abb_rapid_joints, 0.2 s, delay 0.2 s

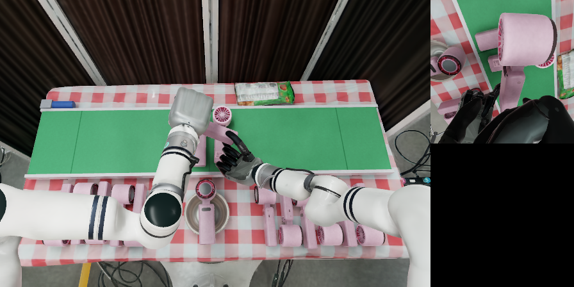R joints 86 -74 -10 -85 -76 21 -161, 500 -23 204, 94 26 21, 14 26 -95, 46, tips -30 95 116, -47 131 134, -42 84 79, -49 82 58, -69 84 49. L joints -83 -79 -43 -102 -22 77 96, 498 43 278, 6 -24 -97, 97 -22 11, 46, tips 17 93 120, 37 130 140, 40 86 94, 46 86 65, 62 90 52. Camera 209 -6 889, 37 1 -93, 3 -100 0
T_ROB_R: MoveAbsJ [86.4,-74.1,-10.5,-85.1,-75.9,20.6,-160.9], vmax, fine, tool0;
T_ROB_R: g_MoveTo 45.7;
T_ROB_R: Set_thumb [-30.4,94.6,116.4];
T_ROB_R: Set_index [-47.2,130.6,134.4];
T_ROB_R: Set_middle [-41.5,84.1,79.4];
T_ROB_R: Set_ring [-49.5,82.2,57.6];
T_ROB_R: Set_little [-68.6,83.6,49.1];
T_ROB_L: MoveAbsJ [-82.7,-78.6,-42.7,-101.6,-21.6,76.5,96.3], vmax, fine, tool0;
T_ROB_L: g_MoveTo 46.4;
T_ROB_L: Set_thumb [17.1,93.0,119.5];
T_ROB_L: Set_index [36.6,129.7,139.9];
T_ROB_L: Set_middle [39.7,85.6,94.1];
T_ROB_L: Set_ring [45.8,85.9,65.4];
T_ROB_L: Set_little [62.3,90.2,52.3];

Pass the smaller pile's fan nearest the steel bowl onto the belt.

T_ROB_R: MoveAbsJ [74.2,-77.7,-5.1,-82.5,-86.6,29.6,-128.8], vmax, fine, tool0;
T_ROB_R: g_MoveTo 25.0;
T_ROB_R: Set_index [-47.2,131.3,134.6];
T_ROB_L: MoveAbsJ [-82.9,-78.7,-42.7,-101.6,-21.7,76.5,96.4], vmax, fine, tool0;
T_ROB_L: g_MoveTo 52.5;
T_ROB_L: Set_thumb [16.9,93.5,118.8];
T_ROB_L: Set_index [36.6,128.9,139.7];
